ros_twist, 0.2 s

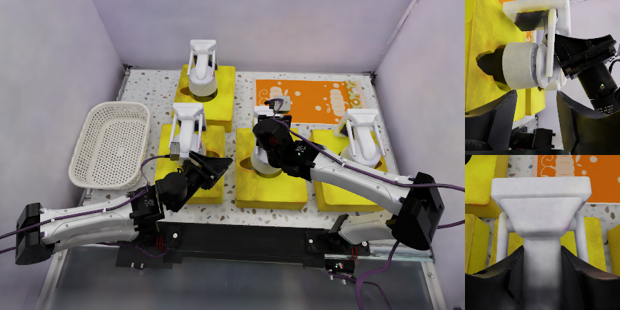R 297 -74 204, 91 4 -41, 4 -100 0, 41. L 174 60 205, 83 -53 -17, 2 -28 96, 48. Camera -165 18 893, 47 3 -88, 4 -100 -1

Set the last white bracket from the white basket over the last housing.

right_twist: {linear: {x: 0.003, y: -0.001, z: -0.005}, angular: {x: 0.00, y: 0.00, z: 0.00}}
right_gripper: {position: 0.000}
left_twist: {linear: {x: 0.000, y: 0.000, z: 0.000}, angular: {x: 0.00, y: 0.00, z: 0.00}}
left_gripper: {position: 0.048}
